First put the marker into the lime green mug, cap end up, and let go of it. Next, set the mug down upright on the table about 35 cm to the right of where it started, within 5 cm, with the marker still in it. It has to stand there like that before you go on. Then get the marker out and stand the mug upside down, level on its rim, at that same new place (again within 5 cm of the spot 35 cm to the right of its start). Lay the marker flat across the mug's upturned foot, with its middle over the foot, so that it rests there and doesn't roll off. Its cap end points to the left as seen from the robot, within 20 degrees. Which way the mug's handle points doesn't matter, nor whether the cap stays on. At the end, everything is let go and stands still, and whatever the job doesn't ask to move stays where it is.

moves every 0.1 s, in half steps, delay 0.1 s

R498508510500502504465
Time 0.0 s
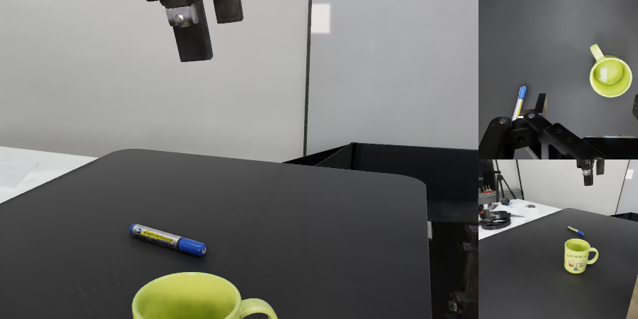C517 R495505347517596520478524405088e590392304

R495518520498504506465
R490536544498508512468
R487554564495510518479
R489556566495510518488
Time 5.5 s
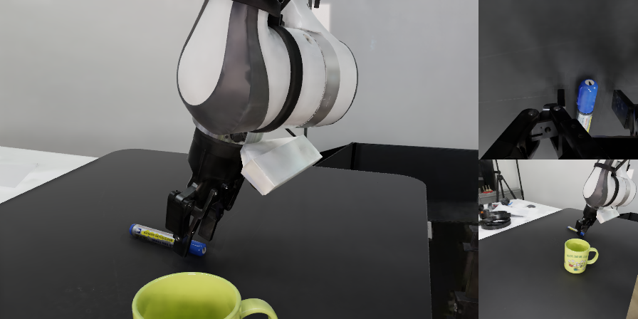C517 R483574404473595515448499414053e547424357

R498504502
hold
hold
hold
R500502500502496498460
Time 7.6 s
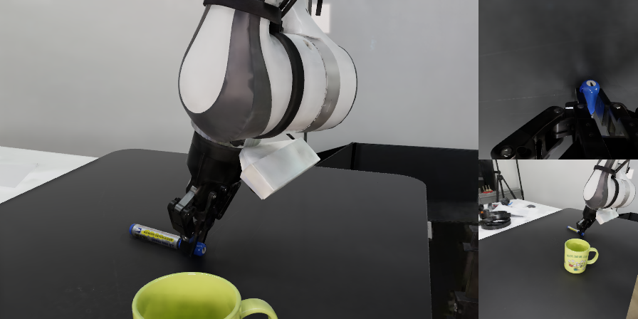C517 R482575405474595515448500414017e545423354

R494406448485528479490
R491388428481536475490
R490380410477540473490
R494382400473544473490
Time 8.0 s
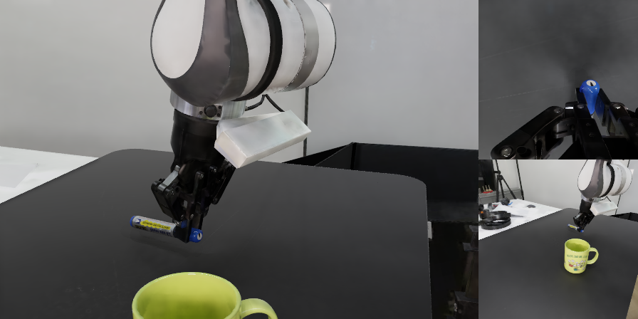C517 R481564398488599511437501423017e544415342

R500392396471546475490
R504400398469546477490
R508408398467544477490
R508412396467544479490
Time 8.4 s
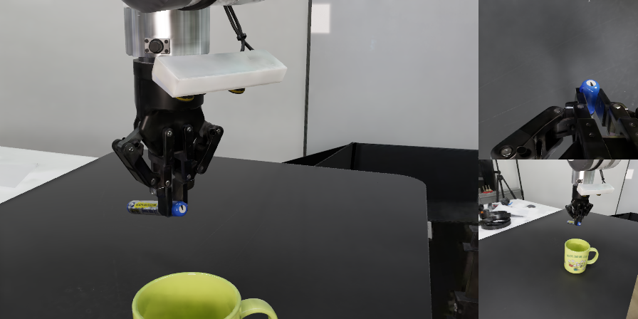C517 R480551383502600498421501439017e547407329

R504414394465542481490
R502418390463544482490
R501420386461544486490
R499424384460544488490
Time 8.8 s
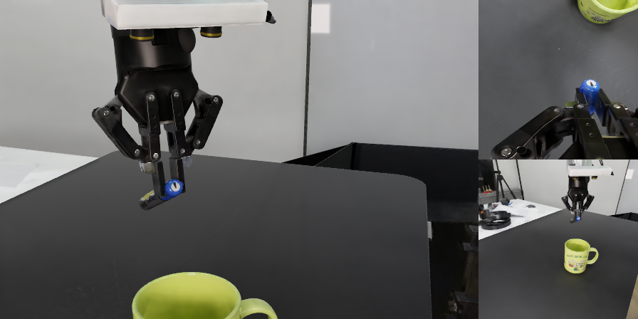C517 R481540370511598482409502458017e551404326

R499428384458542490490
R499430384458542492490
R498446412468530497490
R498448412468532499490
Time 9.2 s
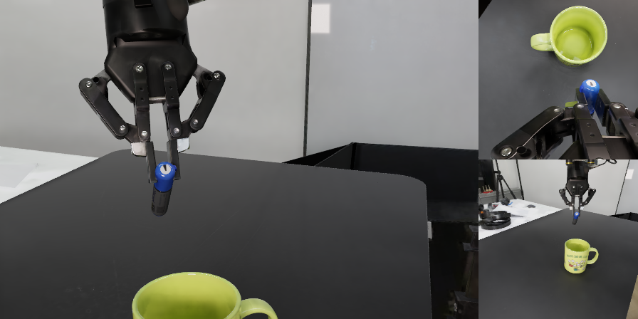C517 R481533357511593464403502477017e555402324

R502448408464534499490
R506446398458540500490
R512446400458540502490
R513454422468532505490
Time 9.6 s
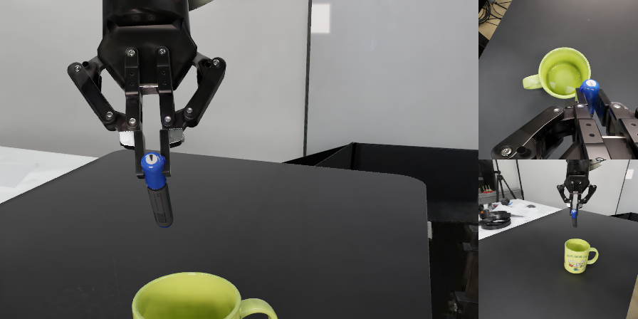C517 R481529346505586449400502494017e557400324

R515458429468530505490
R515460433470530507490
R515460435470528507490
R512464448476520507490
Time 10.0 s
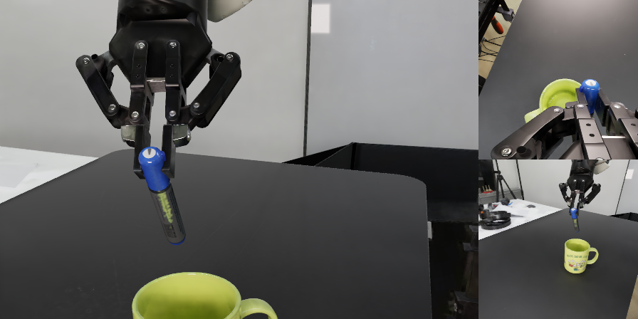C517 R483526339497579439400502507017e560399323

R510466452478520507490
R508466456480520509490
R508468456478520509490
R508468458480520509490
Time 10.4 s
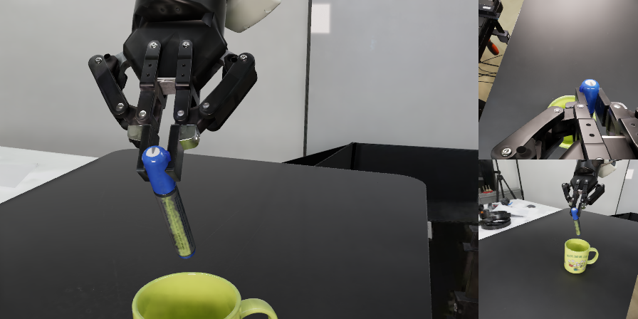C517 R484525336491574434401502516017e563398323

R508468462480518509490
R507468464482516509490
R507468464482516511490
R505468470484514509490
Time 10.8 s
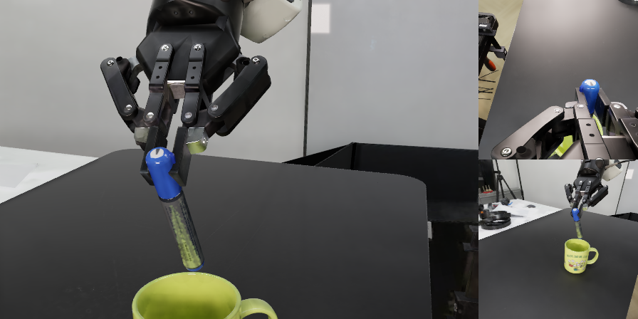C517 R486525333486570430403503523017e564397323

R503470474488510510490
R499470480490506510490
R497470482492504510490
R497472484492504510490
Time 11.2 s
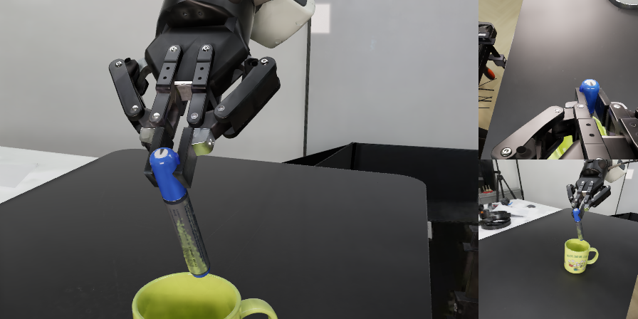C517 R486525332484569429403503525016e566397322

R497472484492504510490
R499476486494502510490
R500484490496500508490
R502492494
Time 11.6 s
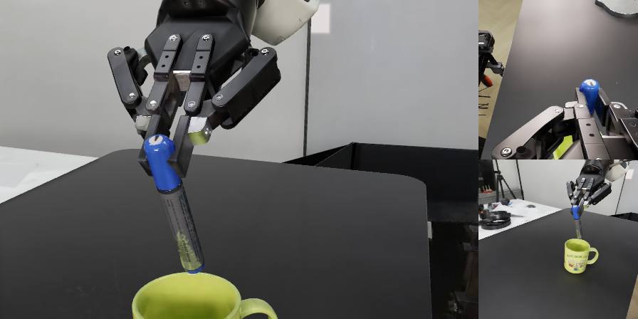C517 R486521330480566427404501527016e567396322

hold
hold
R498504500
R496504500
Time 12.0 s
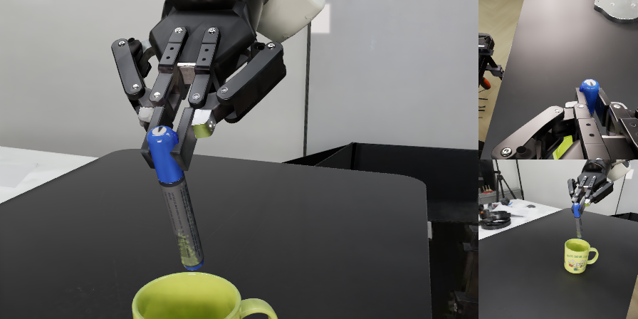C517 R486521329480565427404500527016e569396321

R496504502
R496504502
R496504504
R496504504
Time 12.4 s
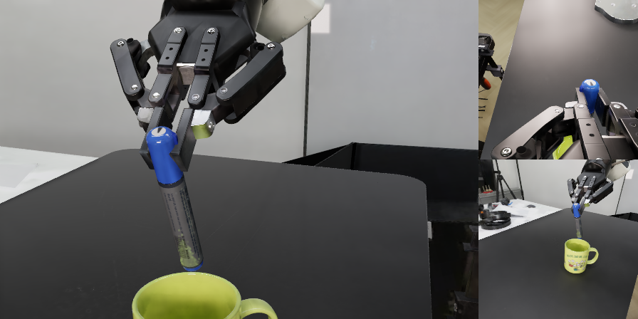C517 R486521329480565427404500526016e568396321

R496504504
R496504504
R496504504
R496504504
R496504504
R496502502
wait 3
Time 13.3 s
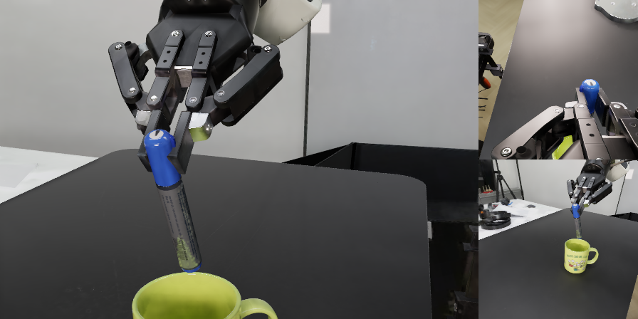C517 R486521329480565427403500526016e568396322

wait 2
R502512500
R502524500
R500552502
R500580506
R500572508
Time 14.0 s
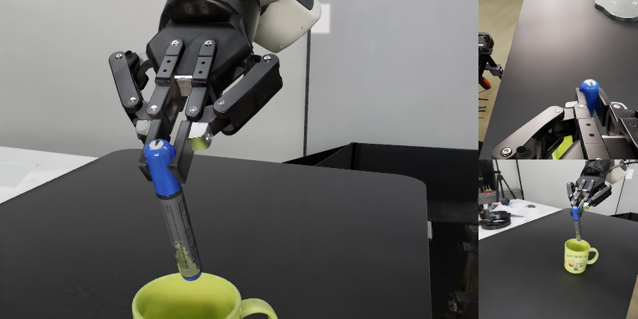C517 R486525329480565426404500527016e565398323

R500582512
R495588516
R493574516
R493578516
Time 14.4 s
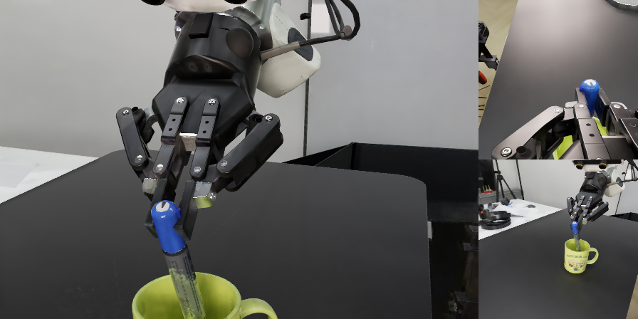C517 R486536330480564426404501527016e557401327

R493582516
R493574514
R496566512
R498548510
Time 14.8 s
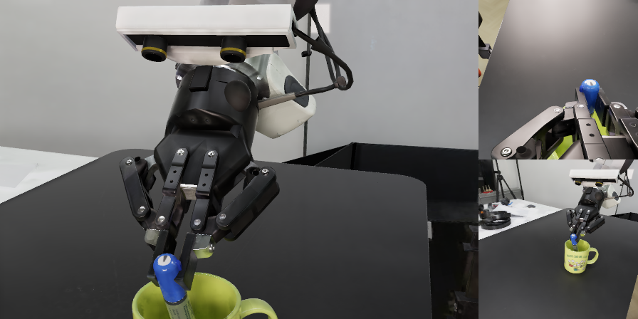C517 R486546331480564426404501527016e550406330

R496532508
R496518508
R500514508
R502514508506500500515
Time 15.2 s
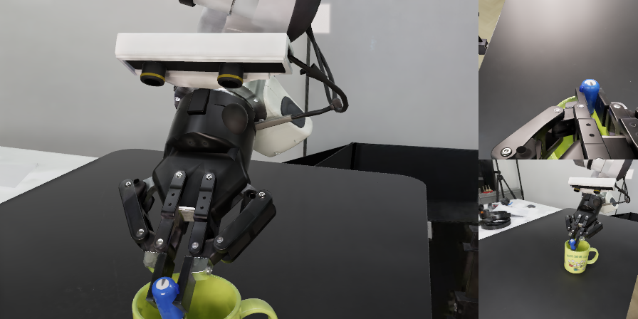C517 R485549331480564426404501527016e547408331

R502514508506500500515
R502514508506500500515
R502512506504500500507
R502508504
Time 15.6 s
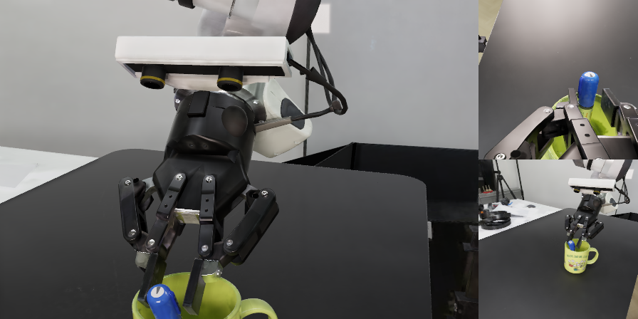C517 R485550332480565427404501527031e547408332

hold
hold
hold
hold
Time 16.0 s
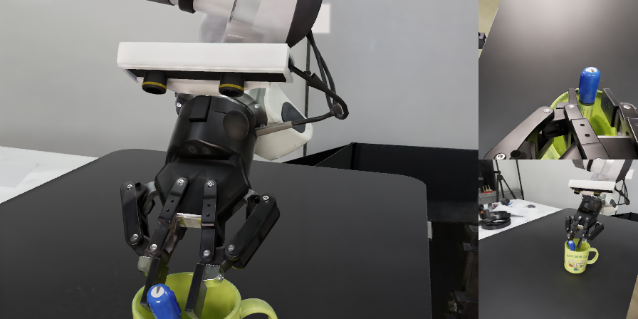C517 R485551332480566427404501527031e546408332

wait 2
R500492506506500500500
R502488512510502498500
R501480528522504495500
R500470538532506489500
R502464540539508486500
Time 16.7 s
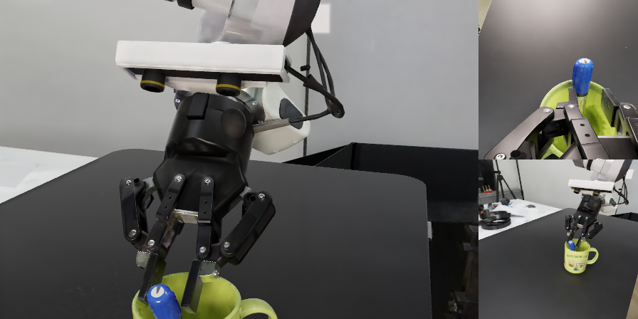C517 R484551337479571433404499529031e548407330

R505462534541508484500
R509464524535506483500
R511472518533506483500
R513480515531508483500
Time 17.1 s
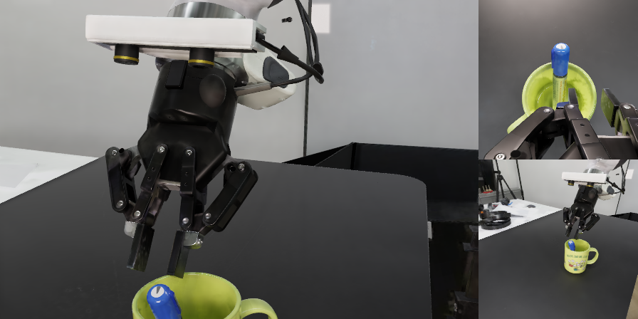C517 R481548343481583448405498532031e552403326

R512486512529508485500
R514488509525506487500
R512492504529506485500
R510494502535508483500
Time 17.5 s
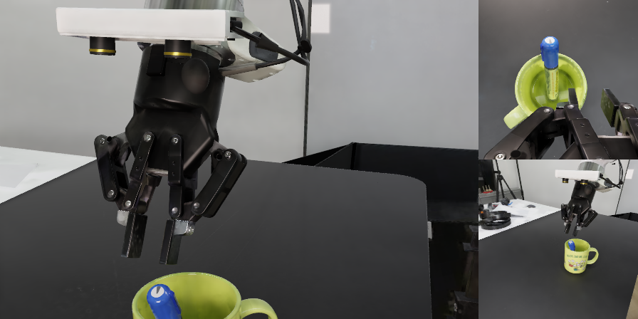C517 R479547346484590460406499535031e554402322

R510494496533508483500
R510494490527506487500
R514492491516504491500
R520492497510504494500
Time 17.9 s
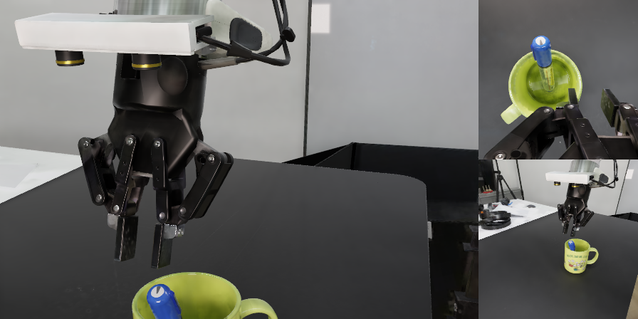C517 R478548345489596474407500537031e554401320

R522490501506502496500
R522490503
R520488499
R518488497
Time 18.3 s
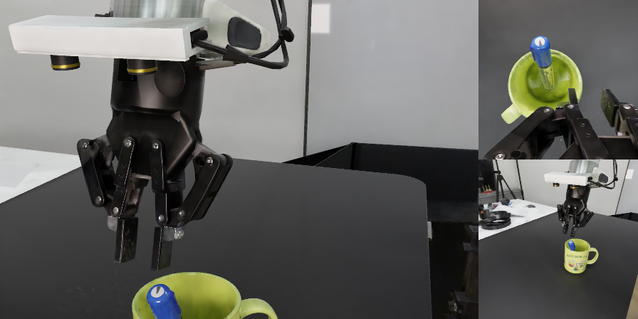C517 R478548346489596475407500538031e554401319

R516490495
R510492494
R506496498
R502498500
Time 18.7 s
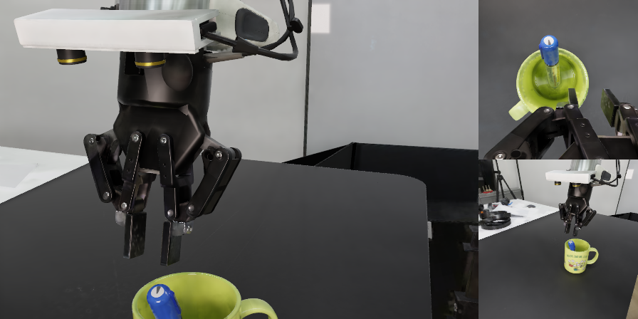C517 R480547345490597476407500538031e556400318

hold
R498502502
R498504502
R498504502
R498504502
R498504502
R498504502
R498504502
R498504502
R498504502
R498504502
R498504502
R498502502
hold
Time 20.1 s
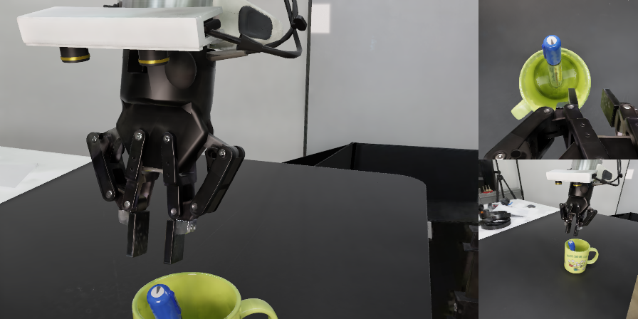C517 R481547345490597476408500538031e557400318

hold
R496500502
R496500502
R494512500498504500500
R494522496498510500500
R492544492498514500500
R489562486498518500500
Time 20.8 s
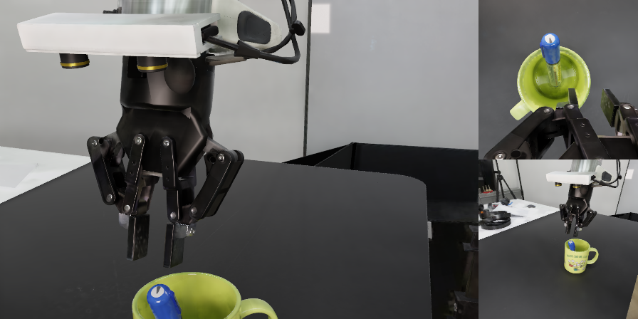C517 R481549346490597477409500541031e554401318

R487564483498514500500
R487558483500508502500
R488542490
R488526492
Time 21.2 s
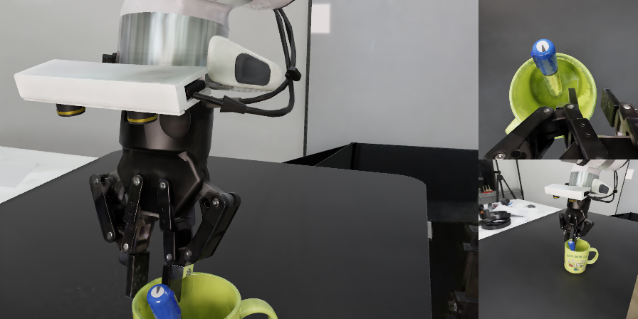C517 R480557343490597478411501546031e548404319

R490512496
R492502496
R494498498496500504468
R494498496496500504468
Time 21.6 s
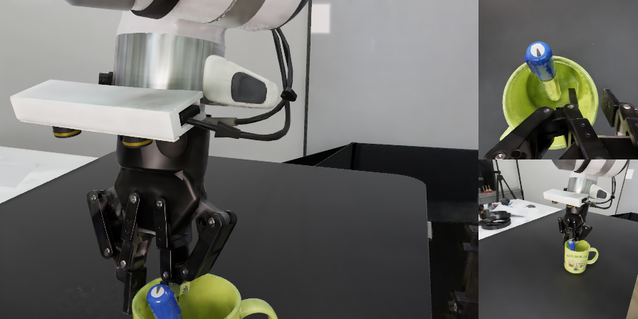C517 R479559343490597478411501546028e546405319

R496498496496500504472
R496498496496500502481
R498498496498500502491
R498498496498500502492
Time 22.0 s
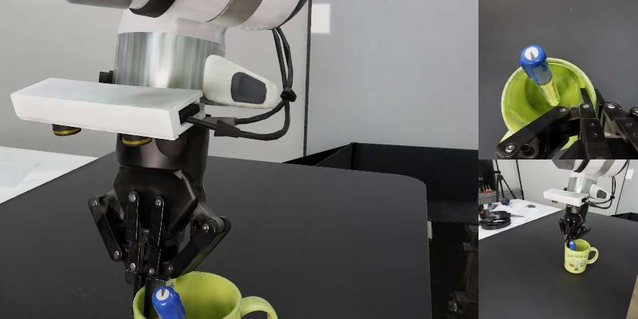C517 R479559343489597478411500546008e546405319

R498498496498500502492
R498498496498500500492
R498498496
R498498496
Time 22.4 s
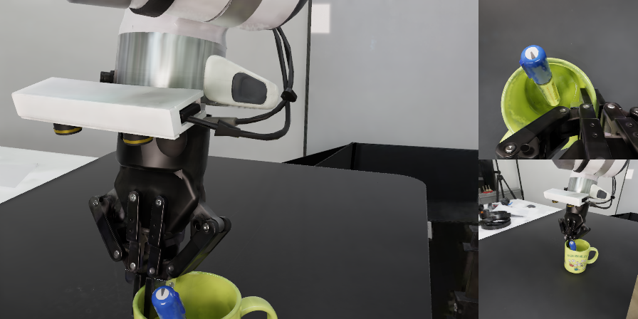C517 R479559343488597478411500546008e546405319

R498498496
R500498496
R500492496
R500486498
R505470514498498500492
R511454530498496500492
R520444557498492500492
R529438577500490500492
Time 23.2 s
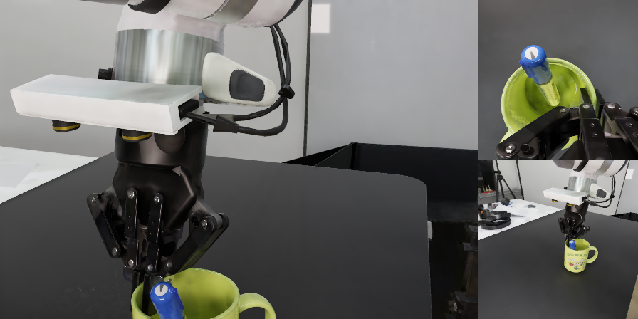C517 R479558346489597477411500545008e547405320

R535438583500490500492
R537448588498488500492
R539456588498488500492
R538464590498486500492
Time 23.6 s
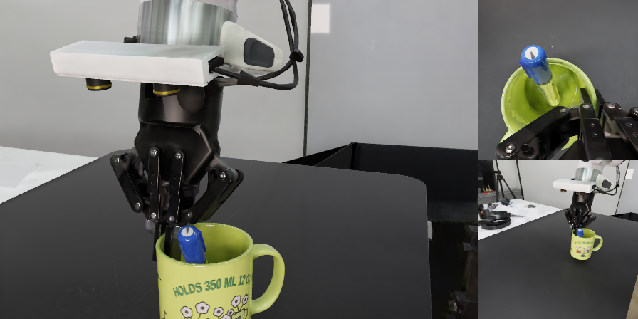C517 R482552359489597477409500541008e551403323

R529472563500490498492
R529478565500490498492
R529482569500488498492
R533486583500486498492
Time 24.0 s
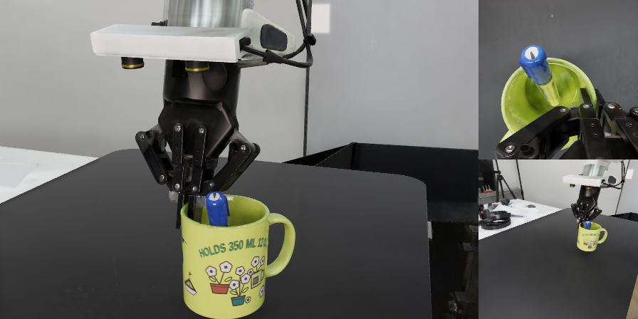C517 R486550369489597476407499537008e552403327

R529490569500488496492
R529494577500488496492
R531496579500488496492
R532494589500486496492
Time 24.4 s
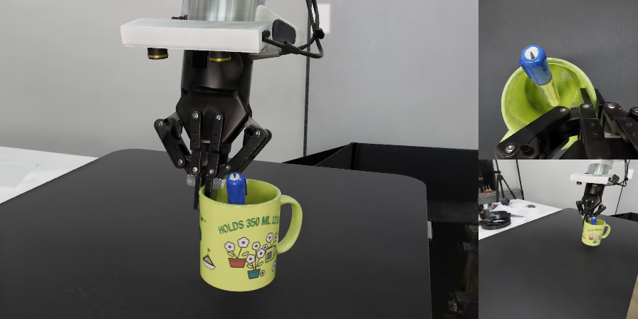C517 R490549380490596476405498533008e552405330

R527494573500490494492
R529494577500490494492
R529496581500488494492
R534496591500486496492
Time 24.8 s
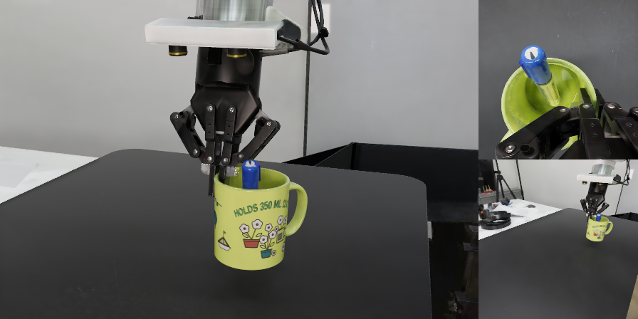C517 R493549390491596475404498529008e551407335

R529496573500488496492
R533498577500488494492
R533502581500488494492
R534504589500486494492
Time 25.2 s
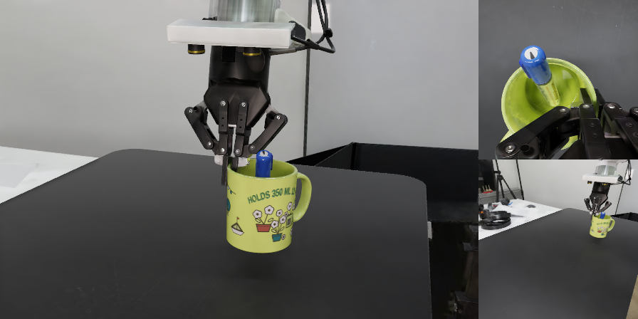C517 R496550401491596475403498524008e549410340

R529502573500490494492
R529504571500490494492
R525504563500490494492
R524502559500490494492
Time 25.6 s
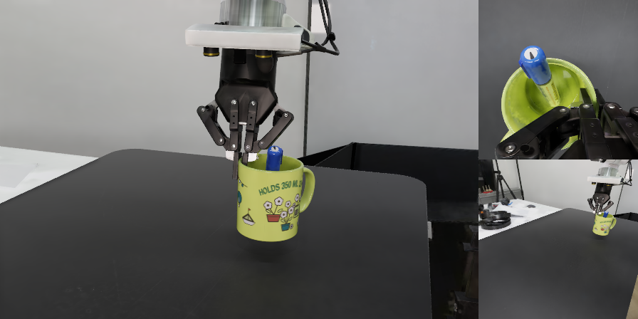C517 R499552411492596474402497520008e548414345

R524502555500490492492
R524500547500492492492
R520498539500492492492
R519496533500494494492
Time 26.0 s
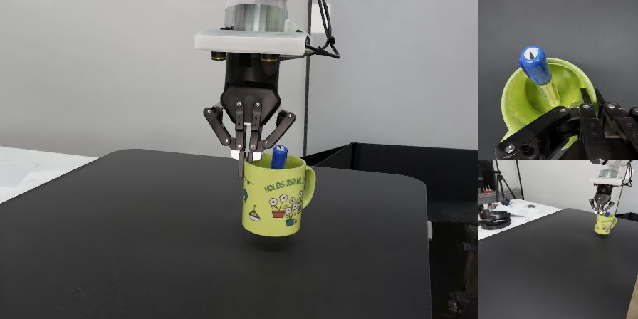C517 R501554417493596474402498518008e546417348

R519494531502494494492
R519492529502494494492
R519492527500494494492
R521492527500494494492
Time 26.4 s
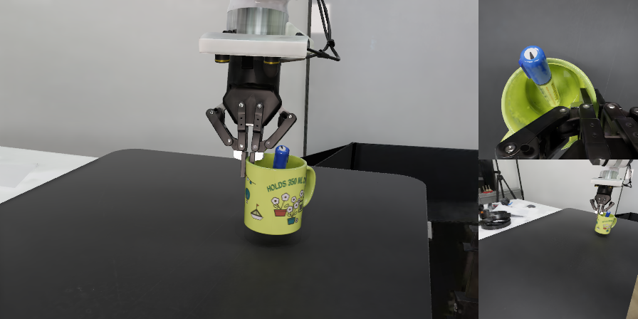C517 R502554420493596474401497516008e546418350

R519490523500496492492
R517490517500496492492
R516490511500496492492
R514488509500498494492
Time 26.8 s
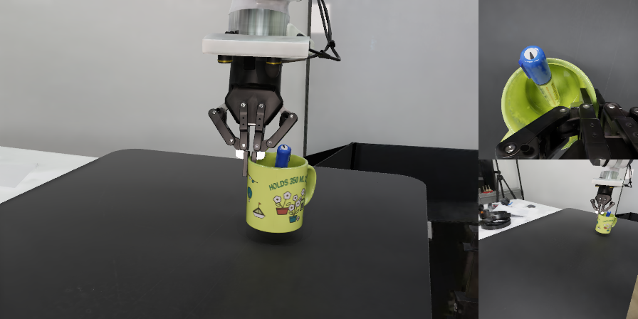C517 R502555422493596474401497515008e546419351

R516488509502498494492
R516488509502498494492
R514488507500498494492
R508490502
